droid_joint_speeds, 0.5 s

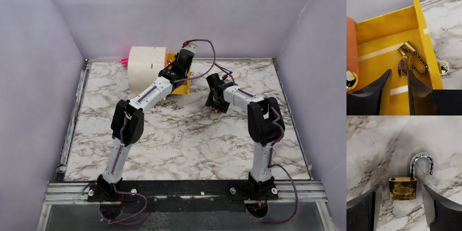R joints 20 118 83 -36 18 42, 415 -186 17, 39 -19 -90, -43 -90 0, 59. L joints -35 130 118 -18 -24 0, 549 3 182, 88 -13 -45, -25 -95 -21, 23. Camera -154 49 962, 49 -1 -87, -1 -100 0

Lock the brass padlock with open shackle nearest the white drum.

[-0.01, 0.00, 0.00, 0.00, -0.02, -0.01, 0.81, -0.04, -0.07, 0.16, -0.23, -0.03, -0.02, 0.75]
